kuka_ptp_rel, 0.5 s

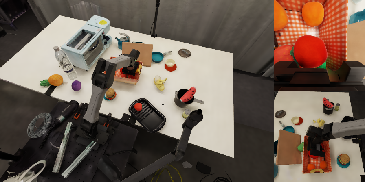R joints -8 136 105 -34 -16 -97, 557 -71 40, 44 22 -87, 89 0 45, 54. Camera -144 -339 918, 51 19 -84, 34 -94 0

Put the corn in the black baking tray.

PTP_REL {A1 0.03, A2 0.00, A3 -0.06, A4 0.08, A5 0.08, A6 -0.31}
GRIP(37.1)
